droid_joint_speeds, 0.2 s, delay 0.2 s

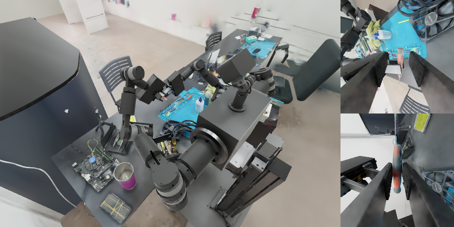R joints 147 -95 69 73 75 -79 -130, 455 -32 209, 5 95 -31, -8 -30 -95, 15. L joints -158 -104 127 -69 -67 98 128, 422 7 244, -15 -63 -77, 18 74 -64, 36. Camera -127 517 905, 47 -49 -73, -72 -69 0

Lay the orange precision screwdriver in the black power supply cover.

[0.00, 0.01, -0.02, 0.00, 0.02, 0.01, 0.00, 1.00, 0.00, 0.00, 0.00, 0.00, 0.00, 0.00, 0.00, 0.58]
